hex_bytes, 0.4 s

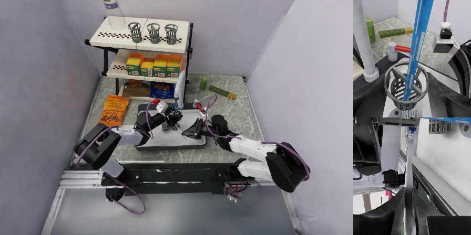R 58 724 332, -89 29 34, 35 93 10, 12. L 20 676 433, 83 -12 54, 53 -13 -84, 57. Camera 864, 2 86 51, 100 -2 0

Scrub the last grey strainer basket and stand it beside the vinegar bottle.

80A80F80D7ED80880FFFF800800800800800800D0D
